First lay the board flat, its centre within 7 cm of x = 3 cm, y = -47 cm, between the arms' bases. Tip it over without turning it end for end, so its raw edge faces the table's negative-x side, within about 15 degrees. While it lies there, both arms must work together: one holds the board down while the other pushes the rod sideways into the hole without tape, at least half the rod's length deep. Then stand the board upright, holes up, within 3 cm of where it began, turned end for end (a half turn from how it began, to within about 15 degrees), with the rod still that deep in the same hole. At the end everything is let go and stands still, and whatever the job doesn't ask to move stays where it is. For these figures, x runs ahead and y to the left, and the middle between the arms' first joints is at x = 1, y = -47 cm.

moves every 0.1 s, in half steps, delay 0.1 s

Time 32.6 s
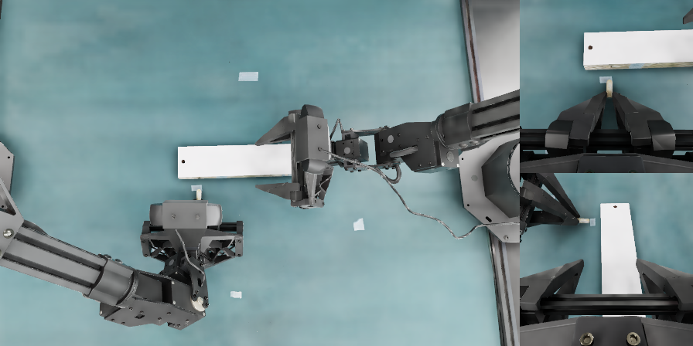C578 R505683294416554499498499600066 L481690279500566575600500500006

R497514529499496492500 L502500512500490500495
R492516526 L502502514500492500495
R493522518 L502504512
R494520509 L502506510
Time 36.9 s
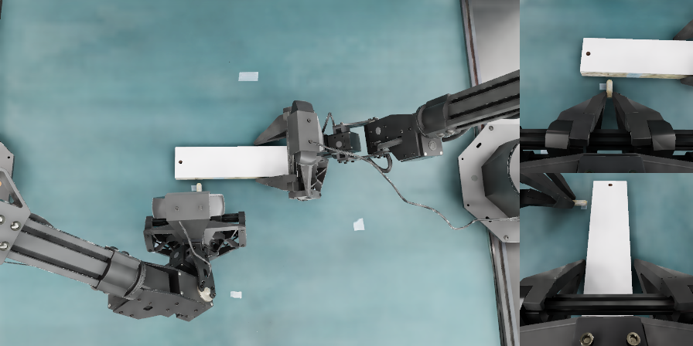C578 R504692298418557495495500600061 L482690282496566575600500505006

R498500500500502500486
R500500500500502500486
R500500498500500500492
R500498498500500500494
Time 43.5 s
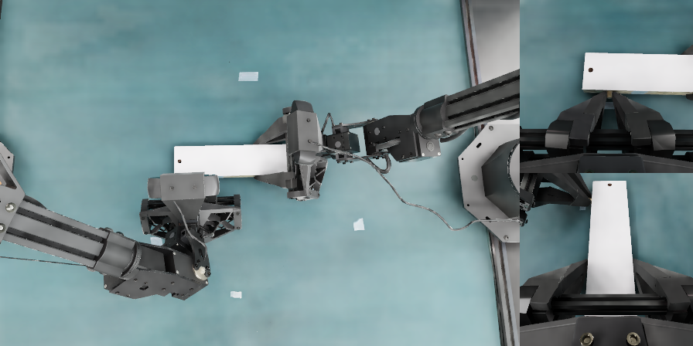C578 R504692298417556496496500600053 L480690288496566575600500506008

hold
hold
hold
hold
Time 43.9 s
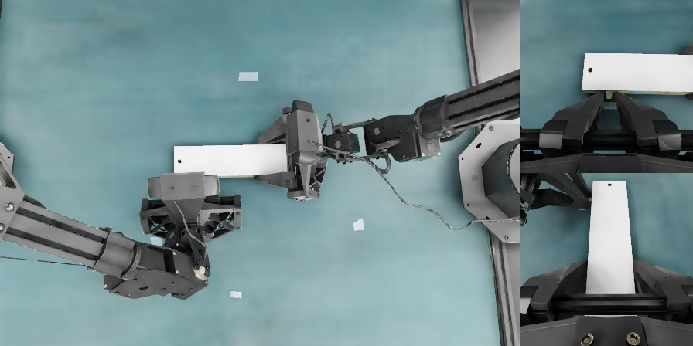C578 R504692298417556496496500600053 L480690288496566575600500505013

hold
L500500500500500500509
R502504500 L500500498500500500509
R502498502 L499494486500500500507
R502496502 L498488476
R501482506500502500490 L492472465500500500510
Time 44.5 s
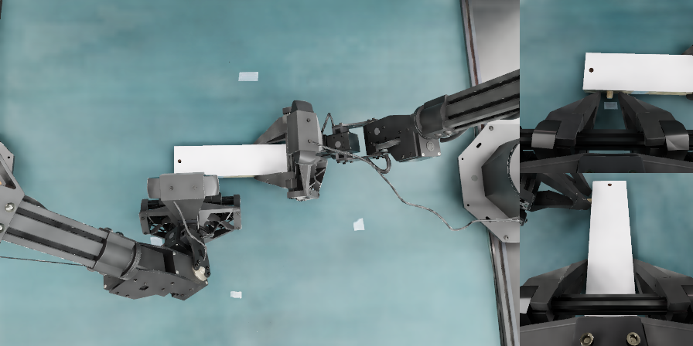C578 R504692298418556496496500600053 L479690288495565576600501506022

R501468508498504502490 L490458457500502498510
R499456516494514511490 L486442468499504494514
R496446521491524520490 L483436483499506492510
R496442525487532527490 L481440508498506488506
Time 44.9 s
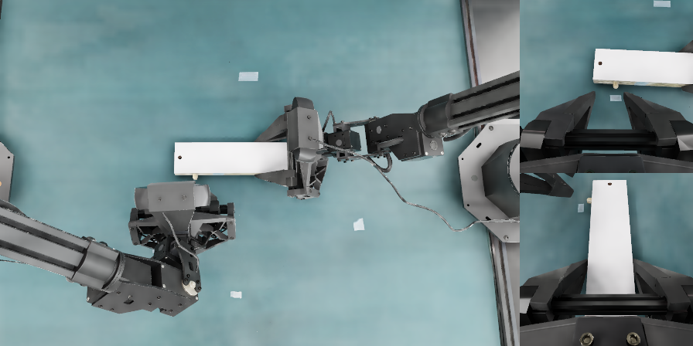C578 R504689300416555500502503600053 L477680284498566575600498505040

R496442525485534529490 L486446525497508484500
R496444523485536529490 L494452534496510480500
R496444523485536531490 L498454543496508480500
R498446523485536531490 L502456546496508480500
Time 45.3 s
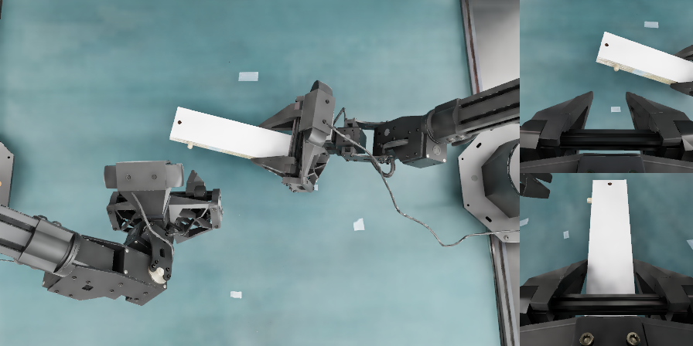C578 R503684304411544513520512597053 L475671288507567574599489501041

R498448523485536531490 L505458548498508480500
R500452524485536529490 L509462549498510480500
R500454524485538529490 L513464548496510480500
R501460526485538529490 L517466550496510480500
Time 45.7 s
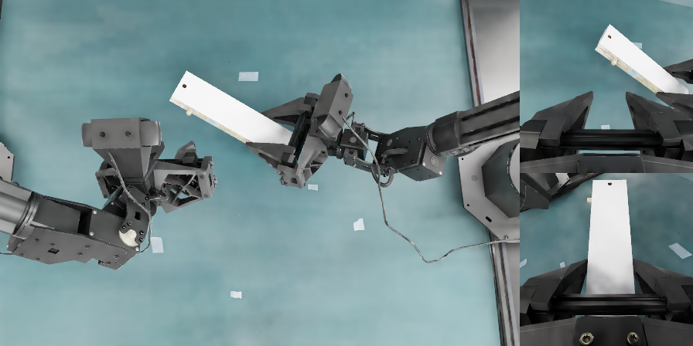C578 R503676309410530532540526588053 L476662299521566572597474496041

R500462524485536529490 L521468549497508482500
R496462525485536529490 L525470548499510482500
R494460523485536529490 L528472552499510484500
R494462523485536529490 L530474552499510484500
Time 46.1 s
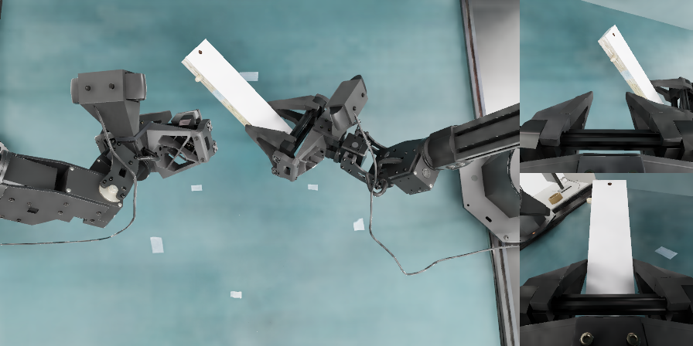C578 R503672313416521549553540575053 L479655308532564570592462493041

R494462523485536531490 L532476551498510486500
R496464525485536531490 L534478551498510486500
R496466523487536529490 L537478548498510486500
R496468521487534527490 L539478548499508486500
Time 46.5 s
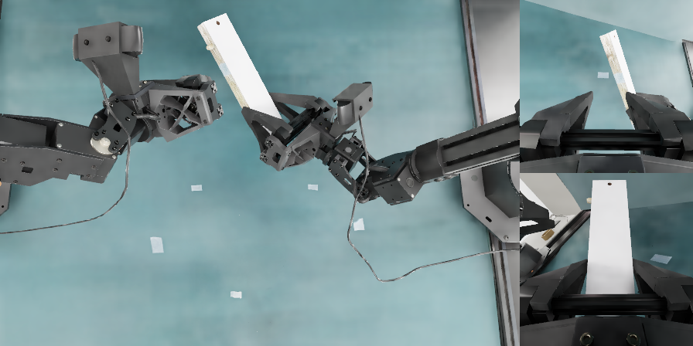C578 R503668317424514564560553560053 L483650317540562568588454490041

R497470519488532525490 L542478539499508486500
R499474514491524520490 L538482530500508488500
R498476511493520518490 L535484524498508490500
R497478509493516518490 L532488519499506492500
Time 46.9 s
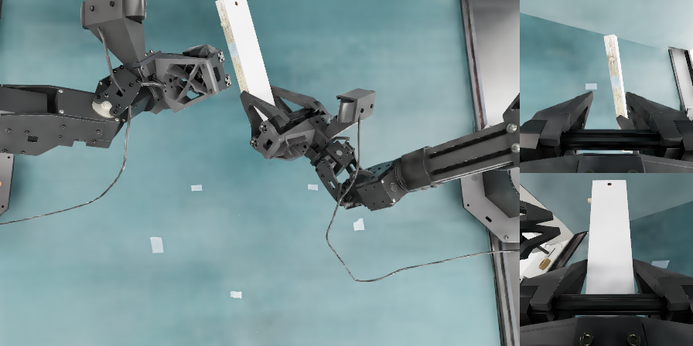C578 R503666321437510577563565543053 L487647325547559566584447488041

R495478507495514515490 L530488517499506494500
R495480507496510513490 L527490513501504494500
R496482503498508511490 L525494512501504496500
R496482501498506511490 L524496508
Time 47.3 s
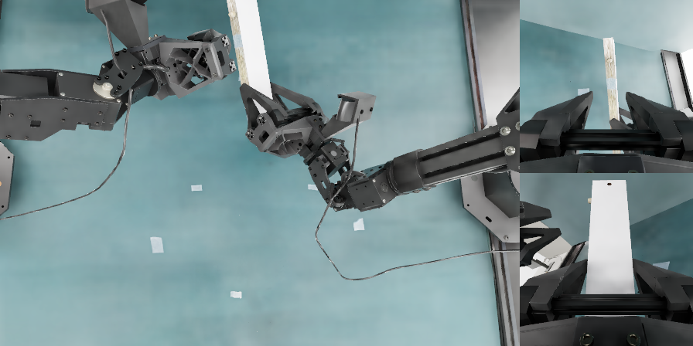C578 R503665322442509581562569536053 L489645328550557565582444487041

R496482503498508511490 L524498508499504496500
R496482501498508511490 L526500508
R496480501498506511490 L524504508
R496484499499504506490 L519504505
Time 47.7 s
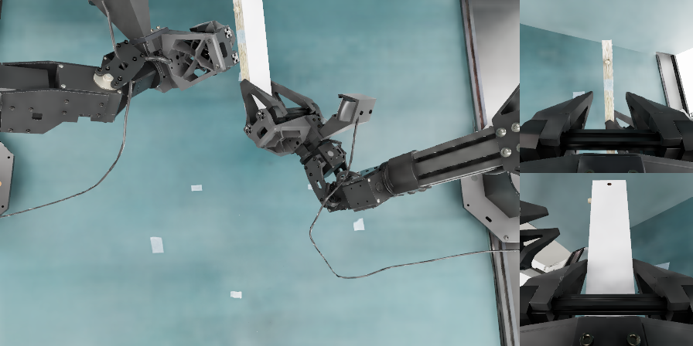C578 R503664323445509583562572533053 L491643329551556565581443486041

R495484497 L518506499
R496486499 L516508497
R496484499 L516508497
R495484497 L516508497
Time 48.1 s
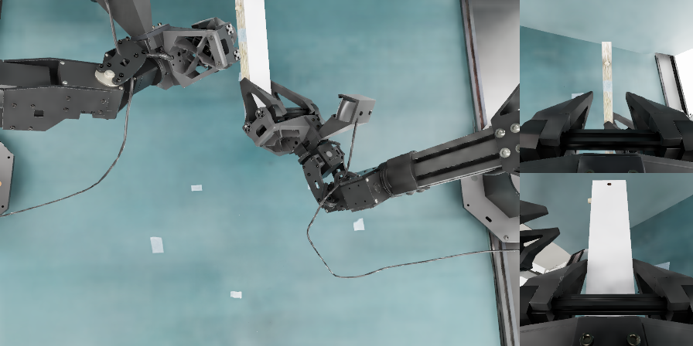C578 R503664323447509584561573531053 L492643330551556565581443486041

R495486497 L512506498
R498486498 L508502499
R498490498 L504500499
R498490500 L502502498
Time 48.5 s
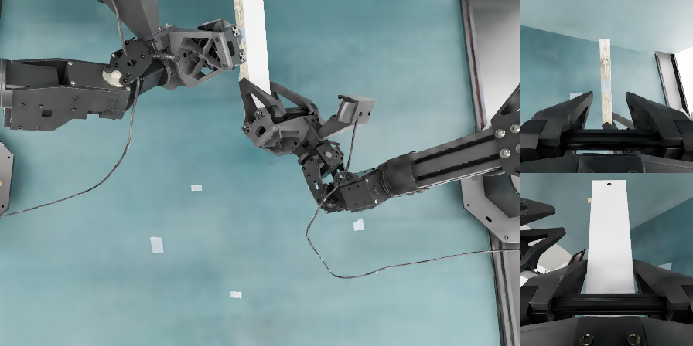C578 R502663323446508584561573532053 L493644330552556564581443485041

R498492500
R500494500
hold
hold
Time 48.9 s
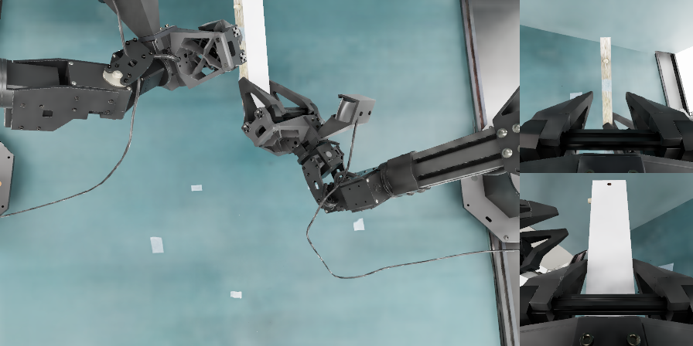C578 R502662323446508584560573532053 L493644330552557564581443485041

hold
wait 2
L509514506498500498500
L521528513
L514524512
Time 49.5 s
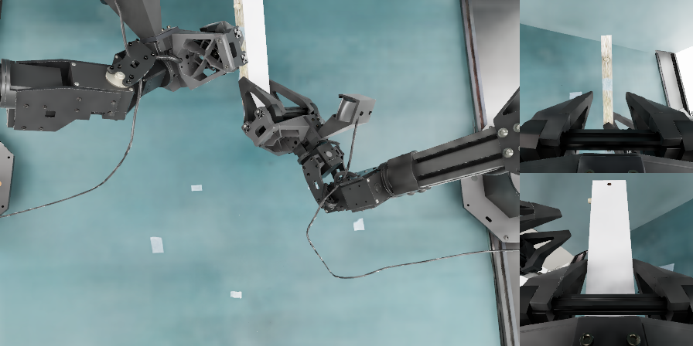C578 R502662323446508584560573532053 L495646330552557563581443485041

L513520516500496500492
L513520518500496500492
L513522518500496500495
L511516518
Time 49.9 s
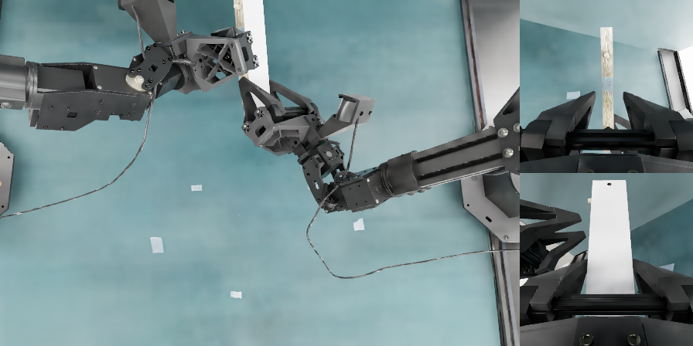C578 R502662323446508584560573532053 L498651331551558564581443486034

L509512517
L507510515500498498494
L506510513500498498494
L506510513
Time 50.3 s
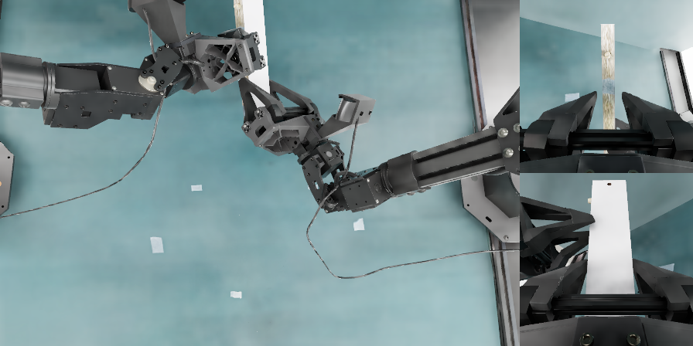C578 R502662323446508584560573532053 L499653333551558564581443487028

L508510513
L504504511500498498479
L499500508500498498479
L499496508500498498489
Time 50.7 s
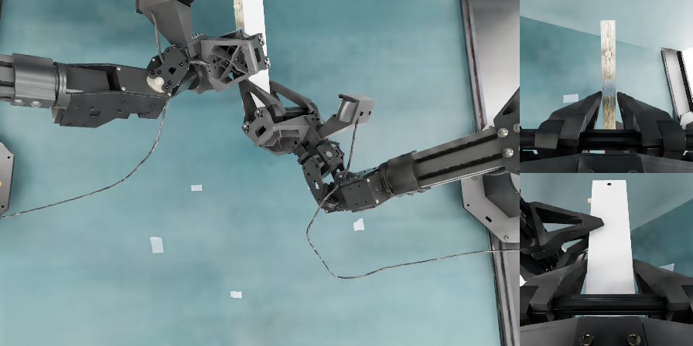C578 R502662323446508584560573532053 L501655333551558564581443486017

L497498507500498500493
L497496509502498498493
L499496506500498500492
L497498509
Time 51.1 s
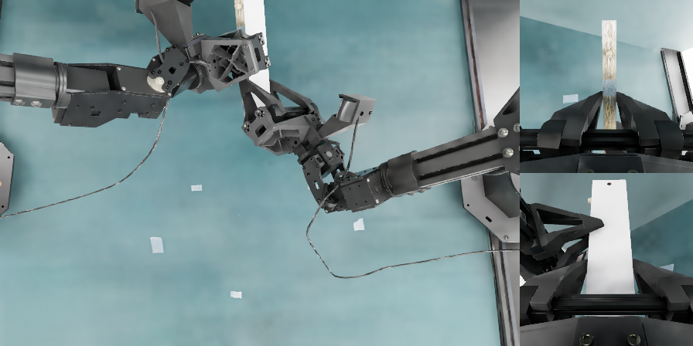C578 R502662323447508584560573532053 L501655333551557564581443487015

L497496507
L497498505
L497496505
L497496507
L497498507
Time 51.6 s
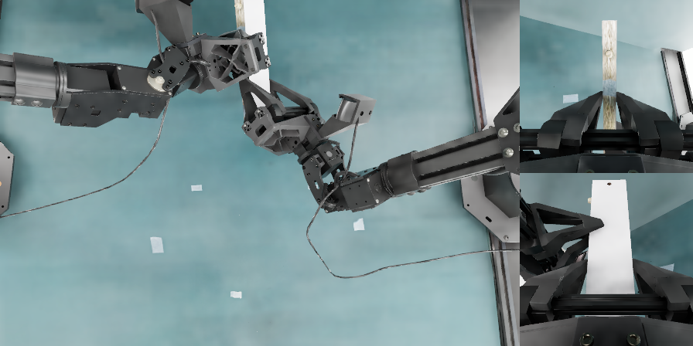C578 R502662323447508584560573532053 L501655333551558564581443487015

L497498507
L499498504
L499498504
L499498504
L499496504
L499498504
L499500504
L497500505
hold
L498496502
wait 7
R500500498500500500514
R500502498500498500512
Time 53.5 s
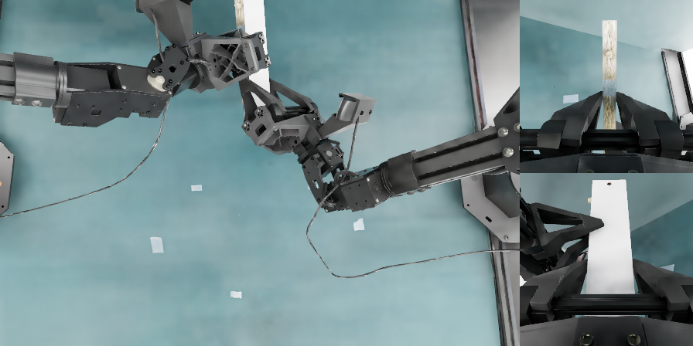C578 R502662323446508584560573532055 L501655334551558564581443487015

R500500500500500500509
R504500509 L510502476500506498490
R504500511 L515502469500508498490
R504500509 L511504474498506500490
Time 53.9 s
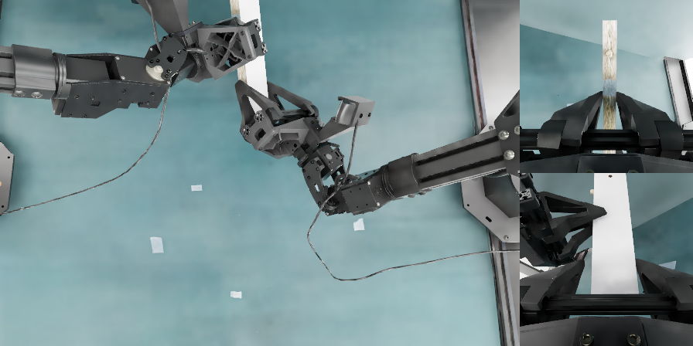C578 R502662322445508583560573532064 L500654337550557566581443488015

R504498509 L505504483
R503500508 L501504494
R501500506
hold
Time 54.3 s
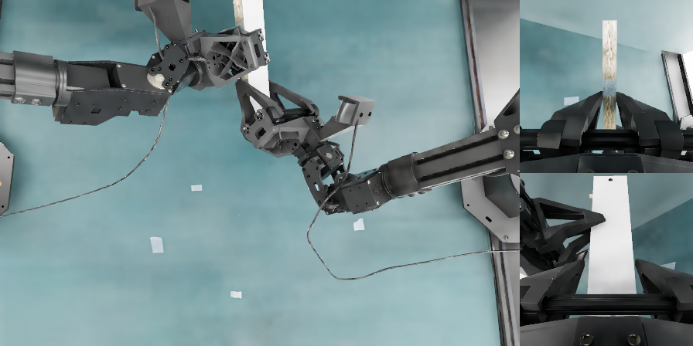C578 R502662322446508584560573532064 L500654334550557565581443488015

hold
R506498497
R507496495
R528490487
R545482478
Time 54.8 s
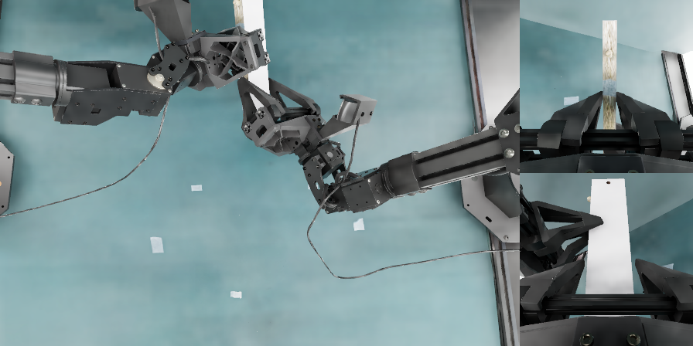C578 R503662323447508584560573531064 L500654334550557564581443488015

R564482480 L495500493502506500490
R573486487 L491504483504512501490
R577490496 L492500477504516501490
R571494499 L484500458507528503490
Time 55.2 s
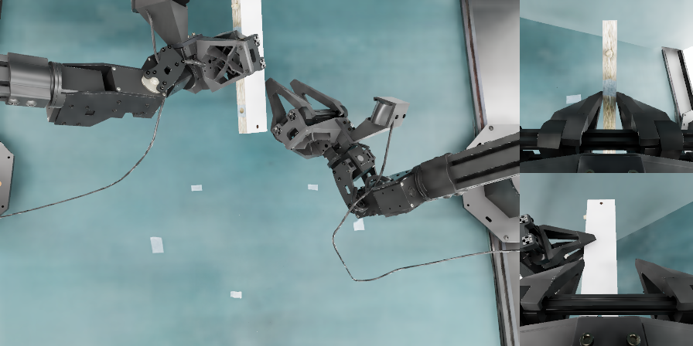C578 R514659321447507584560574531064 L499655333552557563581444484015

R561496499 L477502443507538505490
R536500498 L471508432509544506490
R515504495 L469510428509546506490
R505506493 L468510426507546507490
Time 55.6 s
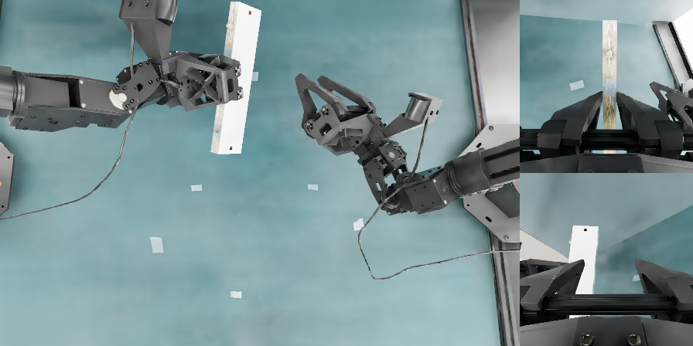C578 R523657322447507585560574531064 L495656323564556553577447464015

R503504491 L466514427506546509490
R501504492 L466516427506546509490
R501504492 L466518425506546511490
R501504494 L466520425506546511490
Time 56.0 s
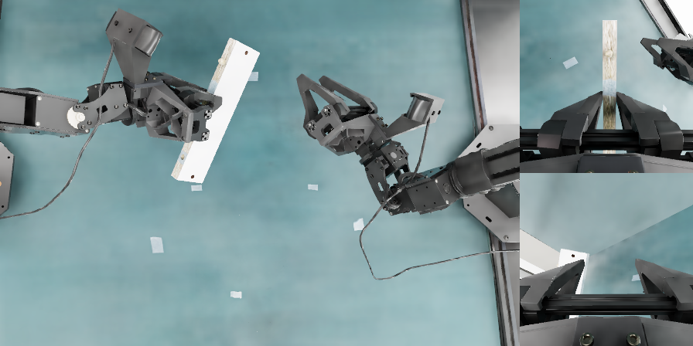C578 R524658322447507584560574531064 L488658309574558533564453439015

R499504496 L464522425504546513490
L464524427507546515490
L465524429507544515490
L463526430507542515490
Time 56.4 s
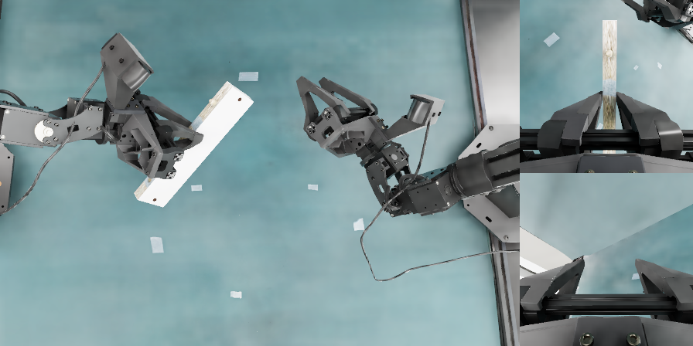C578 R524658321446507584560574532064 L481661296577563514547460421015

L465526429505542517490
L465528431508544519490
L465528433509542519490
L465528433512542520490
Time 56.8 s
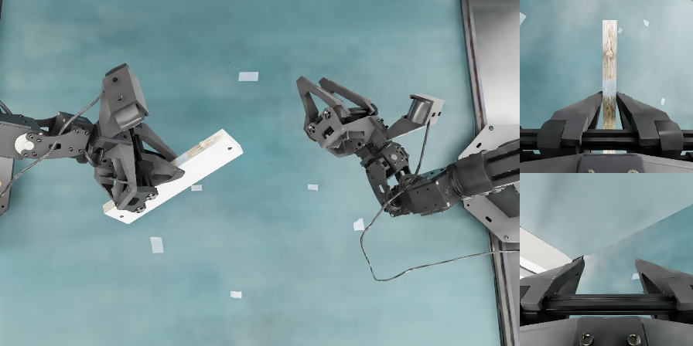C578 R524658321446507584560574532064 L475664284572569497527468409015

L466530435512540520490
L467528439516542520490
L467528441516542520490
L469526443516540520490
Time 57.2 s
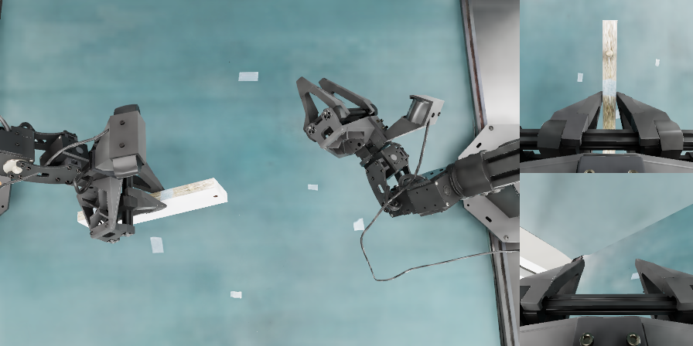C578 R524658321446507584560574532064 L468668273561578486506478403015

L474524444515540518490
L480522445517538517490
L480524447517538517490
L482524446519538517490
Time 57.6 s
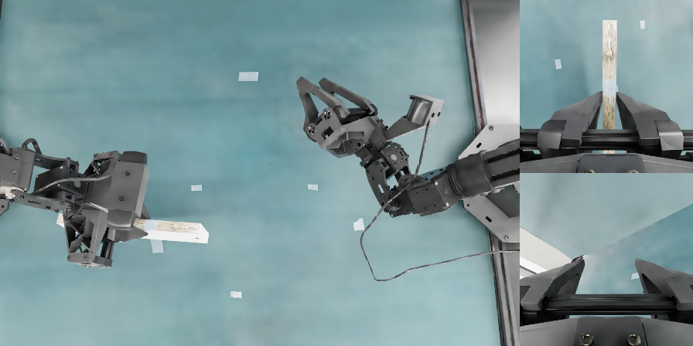C578 R524658321446507584560573532064 L462672264549585481483488402015

L482526448519538517490
L492516465512524510490
L493518471512520510490
L493520473512518510490
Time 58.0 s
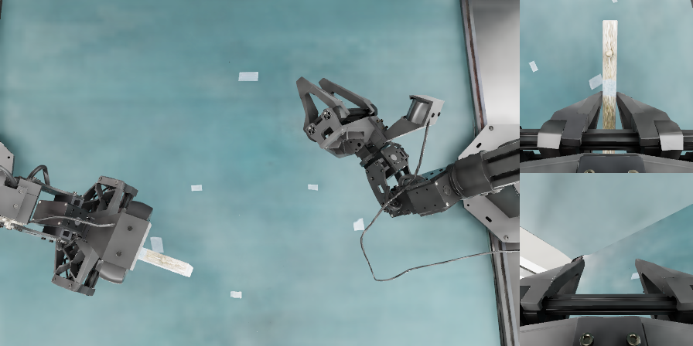C578 R524658321446507584560573532064 L459674258539590481466495406015

L493520471512518508490
L498522476507512507490
L501524484505508505490
L504522487503504504490
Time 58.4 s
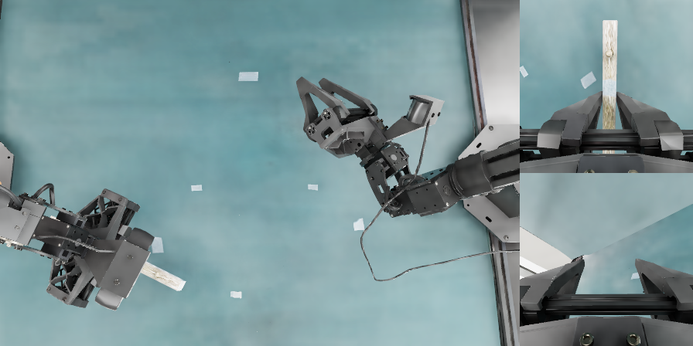C578 R524658321446507584560573532064 L457677254534593484456500410015

L506518489
L506518491
L505520495
L505522495
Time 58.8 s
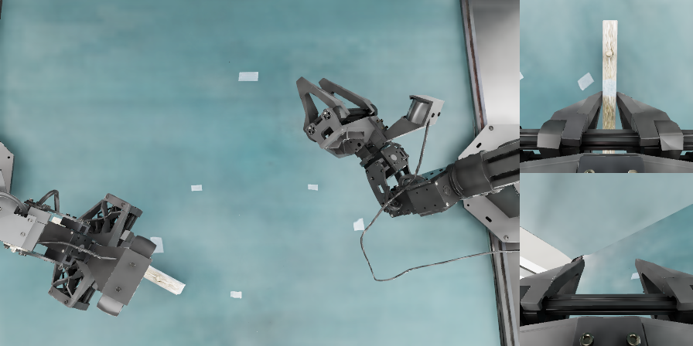C578 R524658321446507584560573532064 L457679253534593484454501411015

L502522498
L498522498
L497518496
L496518499
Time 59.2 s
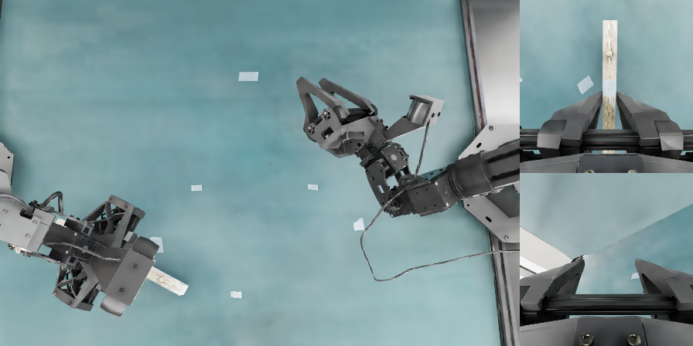C578 R524658321446507584560573532064 L458680253534592484454501411015

L498514498
L498514498
L496514499
L497514496
L496510499
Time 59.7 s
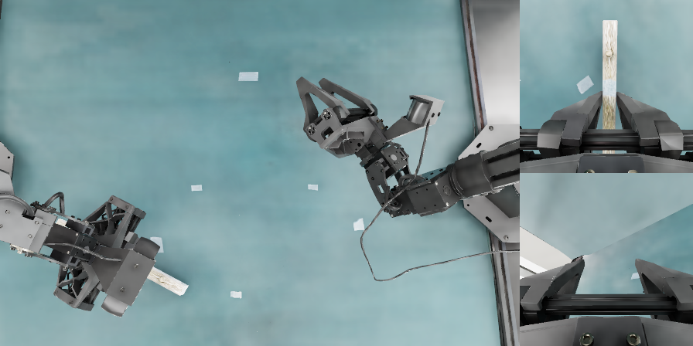C578 R524658321446507584560573532064 L458681253534593484454501411015

L498506498
hold
hold
hold
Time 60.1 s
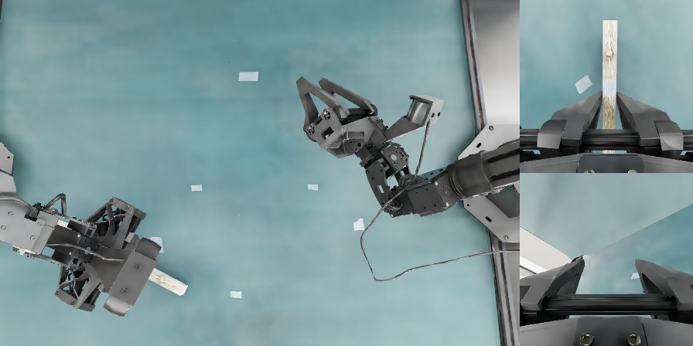C578 R524658321446507584560573532064 L458682253533593484455501411015

hold
L500502500
L500504500
L500506500
L500506500
L500504500500500500514
L500502500500500500511
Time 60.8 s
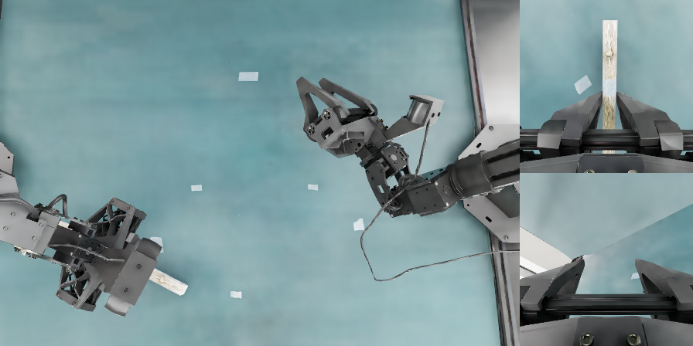C578 R524658321446507584560573532064 L458683253533593484455500411017

L500500500500500500508
hold
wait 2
L498502502500500502508
L500500502500500502508
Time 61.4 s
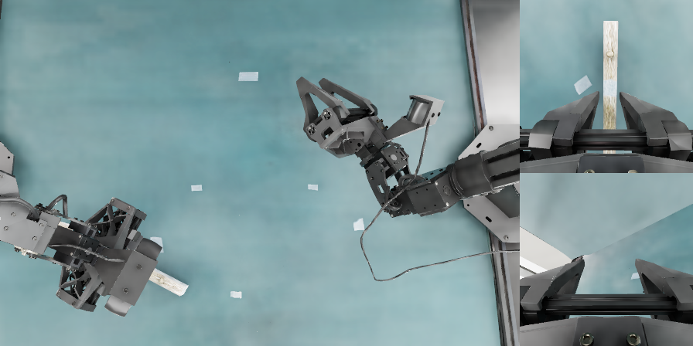C578 R524658321446507584560573532064 L458683253533593484455500411027

L498500500500500500505
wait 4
L502496502
L494480503500502500506
L487464506500500500506
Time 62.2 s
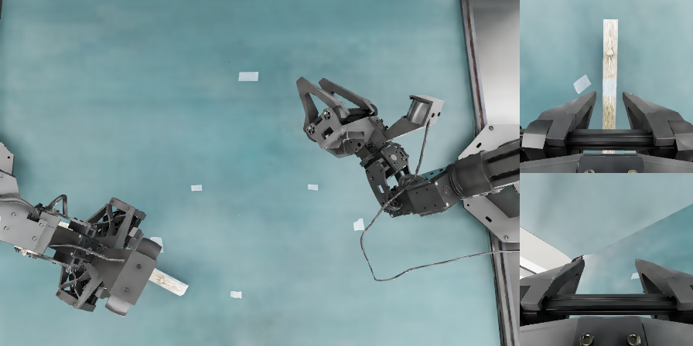C578 R524658321446507584560574532064 L457683253532593484455500411035

L474444513500500500506
L461432521
L456436524
L454444527
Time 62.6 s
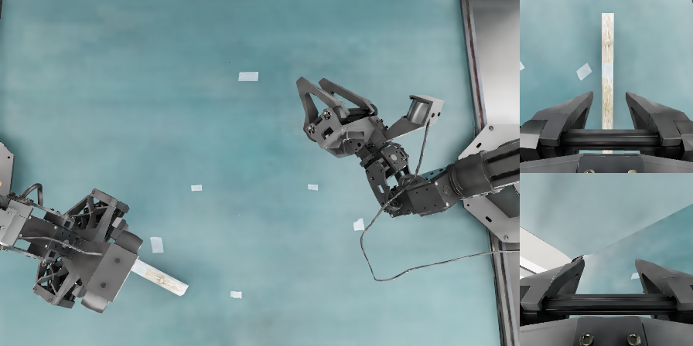C578 R524658321446507584560574532064 L451672255532593483455500411041

L471468519
L490486510
L499496504
hold
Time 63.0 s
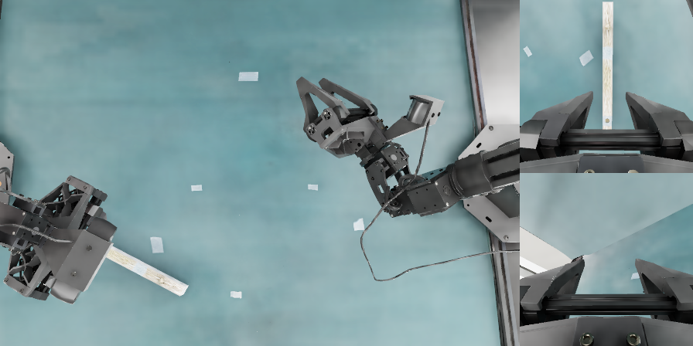C578 R524658321446507584560574532064 L447668257532593483455500411041

hold
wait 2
L502498502
hold
hold
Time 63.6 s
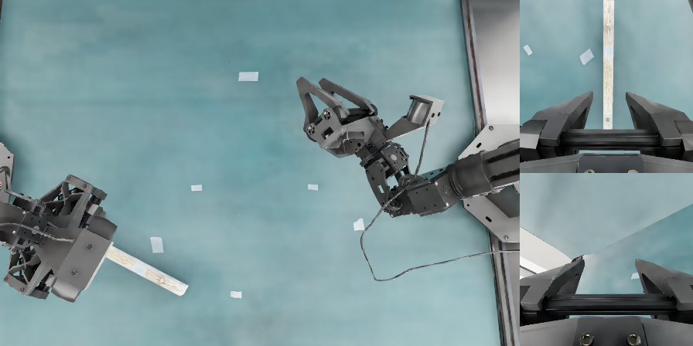C578 R524658321446507584560574532064 L447668258532593484455500411041

hold
hold
hold
hold
